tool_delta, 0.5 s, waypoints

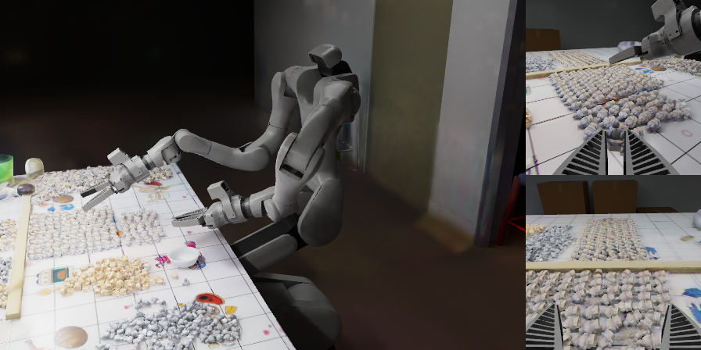R -609 722 1716, -84 46 -30, -34 1 94, 119. L -273 737 1586, -92 31 24, 24 -4 97, 19. Base. Camera 805, 0 34 94, 100 0 0

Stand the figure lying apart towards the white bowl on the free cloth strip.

R500500500 L485525445506527502498 B500500500
